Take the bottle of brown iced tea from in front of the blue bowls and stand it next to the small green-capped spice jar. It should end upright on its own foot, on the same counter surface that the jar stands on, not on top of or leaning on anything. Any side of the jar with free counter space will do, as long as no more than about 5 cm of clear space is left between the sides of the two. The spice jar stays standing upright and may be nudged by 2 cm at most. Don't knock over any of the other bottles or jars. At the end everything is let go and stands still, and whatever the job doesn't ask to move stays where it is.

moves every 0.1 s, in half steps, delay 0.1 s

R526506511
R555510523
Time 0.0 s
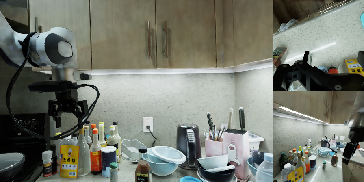C501 R444537401501600510403498525087e430431284

R553510522
R572514530496498499500
R580516535
R587516540494498498500
R593516542494498498500
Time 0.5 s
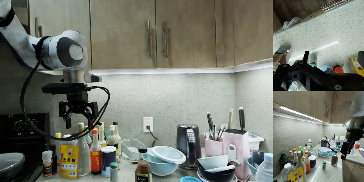C501 R455540405500600509403498526087e433432290

R596518544493498500500
R593518542493496500500
R595518541491496499500
R595520538491496499500
R592518536491496499500
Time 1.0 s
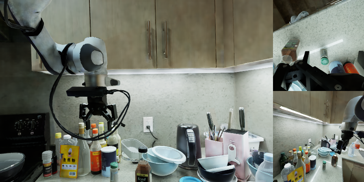C501 R471543412500600507404498526087e439434301

R593520537490496500500
R593522537490496500500
R592522536490496500500
R593526537490496500500
R593528537490496500500
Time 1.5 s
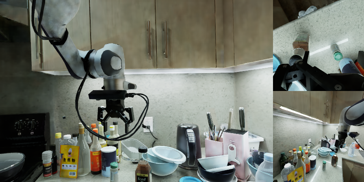C501 R487547419500600505403498526087e446438312

R592528536491496499500
R588530534491496499500
R581530531491498499500
R571528527493498500500
R562522523493496500500
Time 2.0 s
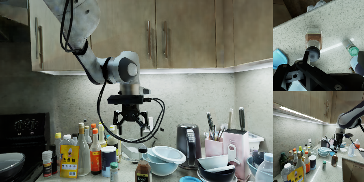C501 R501553425500600502404499526087e452444322

R545514516496496499500
R535510512496496499500
R530508509
R528506505
R529506503
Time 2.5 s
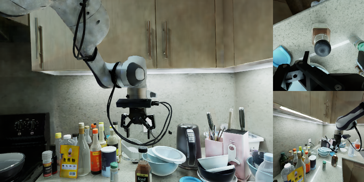C501 R507556428500600502403499526087e456449326

R528506502
R526506501
R526508501
R523506499
R518504498
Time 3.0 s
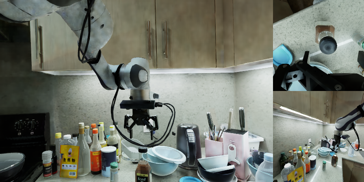C501 R511558429500600502403500526087e458451328

R513500495
R509498494
R509496494
R507496493
R509498494
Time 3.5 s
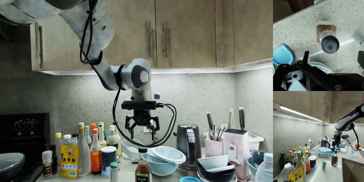C501 R511558429500600501403499525087e458451329

R508500496
R504500498
hold
hold
hold
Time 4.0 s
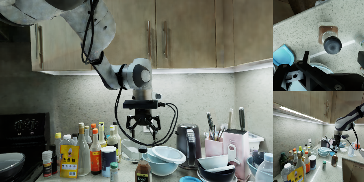C501 R512558429500600500403500525087e459452330

hold
R495522497
R492544494
R492564494
R493576495
R494572498
R494562498
R494544501504500498486
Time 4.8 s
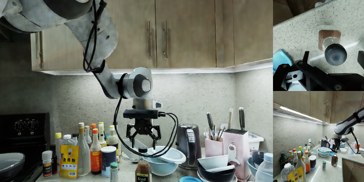C501 R512570428499600498403500525087e460455332

R494530501504500498486
R494516501504500498460
R494508501504500498460
R494504501504500498460
R494504501504500498460
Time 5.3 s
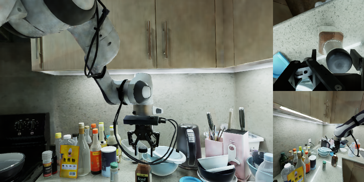C501 R512574428499600498403500525054e461457334

R494504501504500498460
R494504501504500498460
R494504498504500498460
R494504498504500498460
R495488497503502499460
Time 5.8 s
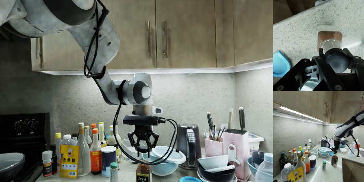C501 R512574428500600499403500524040e461457334

R496472495
R496448495
R498424496
R498426496
R496432495
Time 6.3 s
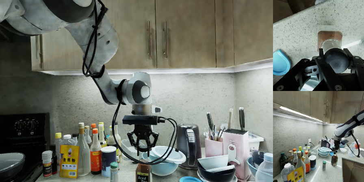C501 R512572429500600500403500524040e460456333

R496444492
R496456492
R496462492
R496466495
R499474497
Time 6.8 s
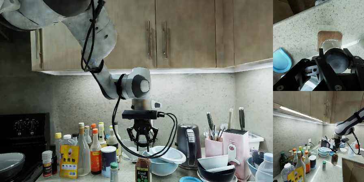C501 R511566428500600500403500524040e459453331

R500484500
R501496503
R502504504
R502506504
R502506504
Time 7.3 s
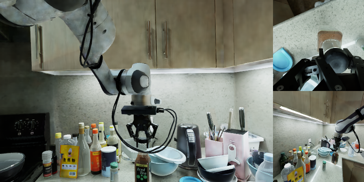C501 R511563427500600500403500525040e459452330

R502506504
R502506504
R501506506
R501506506
R501504506
R501502506
R503500507
R501498506
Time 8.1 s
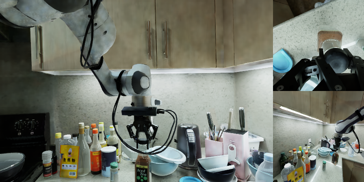C501 R511564427500600499403500525040e459453330

R501498506
hold
R480500511
R462502520
R439502533
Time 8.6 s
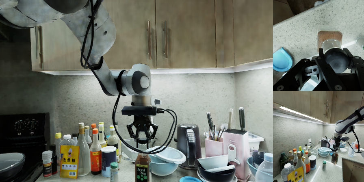C501 R510564429500600500403500525040e458453331

R425500543
R440500534
R445506530
R456510525
R463514523
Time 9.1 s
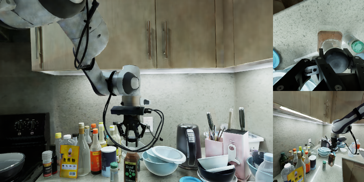C501 R497565436498600501403498525040e456453333

R475512515
R485518511
R493522507
R497524505
R497524505
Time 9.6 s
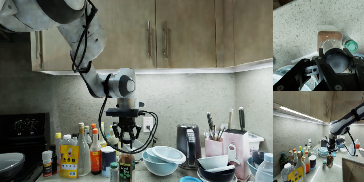C501 R493568438498600500403498525040e455455335

R497520505
R498518506
R499518504
R501520503
R502516501
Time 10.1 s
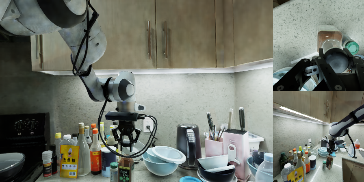C501 R493571438498600500403498525040e455456336

R502510501
R502506501
hold
hold
hold
R503500499499498494540
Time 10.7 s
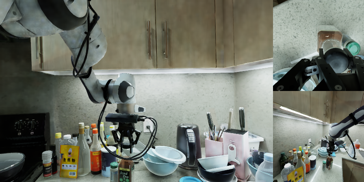C501 R492572439498600500403498525040e455457336

R502500497499498494540
R503500495499500497540
R503502492498500499539
R503488488498500499530
R501472488497500501521
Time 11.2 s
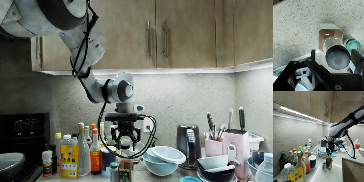C501 R493572440500600501403500525076e455456336

R498444489497500501511
R495420489
R491402477
R488394465
R483410447
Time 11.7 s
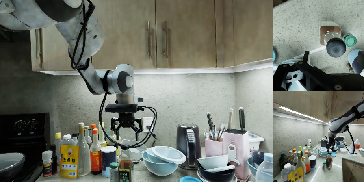C501 R494560440501600502403501525087e454453333

R478428434
R479462439
R481488450
R486504464
R489510473
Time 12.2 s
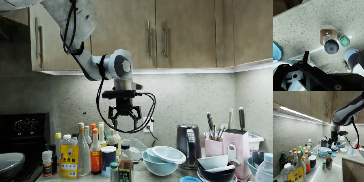C501 R492547434501600501403501525087e451447326

R490510479
R492506483
R495500489
R496496495
R498494499
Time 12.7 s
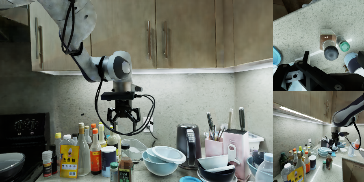C501 R491549431501600499403501525087e450446325

hold
hold
hold
hold
R499504502
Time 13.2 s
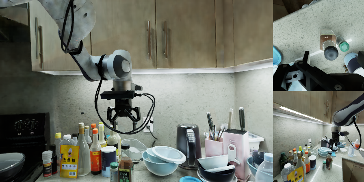C501 R491548431501600499403501525087e450445324

R498504503
R498502503
R497502505
R498502503
R498502503
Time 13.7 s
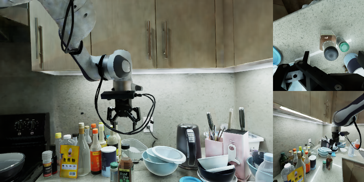C501 R491549431500600499403500525087e450445324

hold
hold
hold
hold
hold
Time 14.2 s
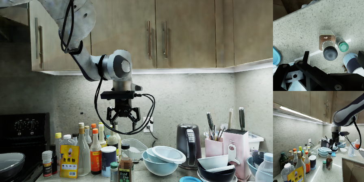C501 R491549431500600499403500525087e450445324

hold
hold
hold
hold
hold
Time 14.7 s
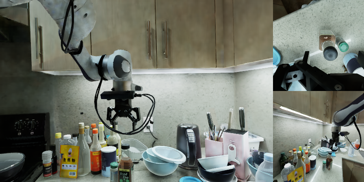C501 R491549431500600499403500525087e450445324

hold
hold
hold
hold
hold
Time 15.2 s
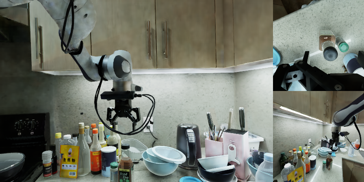C501 R491549431500600499403500525087e450446324

done
